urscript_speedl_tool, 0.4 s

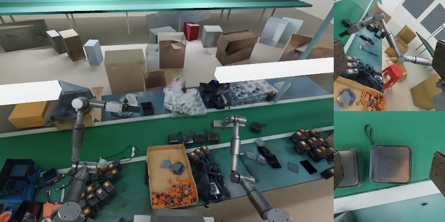R 440 1086 874, -1 90 44, 100 2 0, 78. L -144 694 685, 99 15 -2, 9 -64 -77, 78. Camera 1252, 2 71 70, 100 -3 0

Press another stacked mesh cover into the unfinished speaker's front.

halt
